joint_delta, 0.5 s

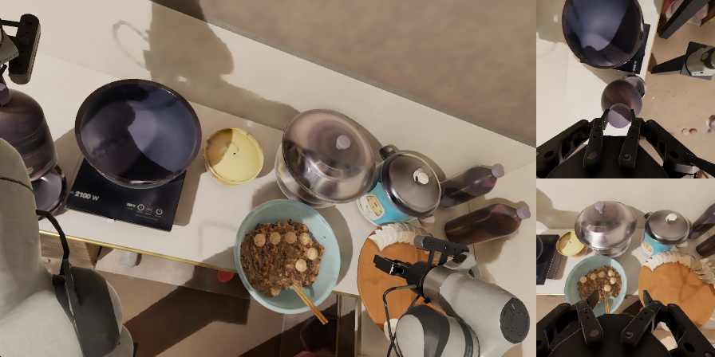R joints -3 -63 -9 -162 -3 125 -8, 343 -358 395, 46 1 -89, 0 -100 -1, 88. L joints 47 -3 -16 -101 -1 97 109, 471 576 440, -1 -1 -100, -98 -18 1, 45. Camera 76 227 1175, 44 -26 -86, 13 -93 34

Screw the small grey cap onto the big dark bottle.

L493364516377468502519461
